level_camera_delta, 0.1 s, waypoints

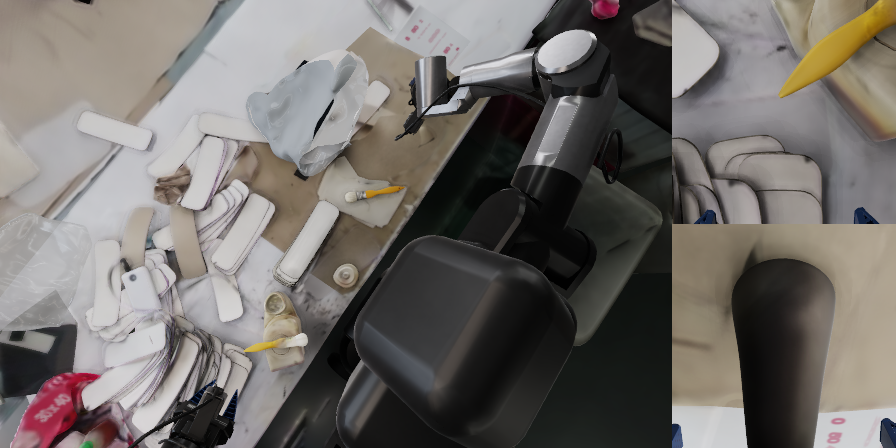R 284 911 529, 28 86 42, -84 0 55, 76. L -257 820 -249, 15 86 49, 91 7 -41, 51. Camera 1037, 0 99 16, 100 0 0

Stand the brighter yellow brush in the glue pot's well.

R500500500500500500499 L501504508498511499499
